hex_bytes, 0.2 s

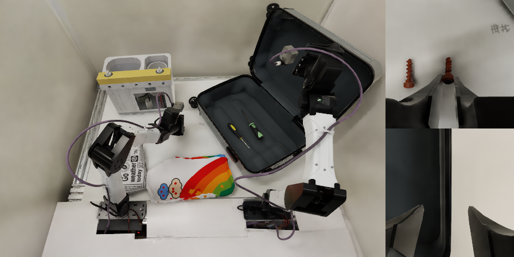R 430 467 569, 34 6 94, 5 -100 4, 59. L -79 911 568, 31 66 68, 95 -18 -25, 13. Camera 949, -2 85 53, 100 2 0

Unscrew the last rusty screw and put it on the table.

8007F98008008008004FC7EF7FA808800800800FFF
